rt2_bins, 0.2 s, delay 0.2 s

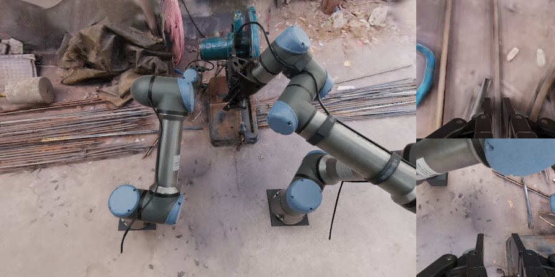R 281 -47 530, 0 50 -87, 100 -1 0, 32. L 780 62 23, 49 -11 -86, -22 -98 0, 15. Camera -196 35 1200, 46 -2 -89, -3 -100 1

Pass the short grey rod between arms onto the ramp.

0 128 128 128 128 128 128 163 129 128 128 128 128 128 215
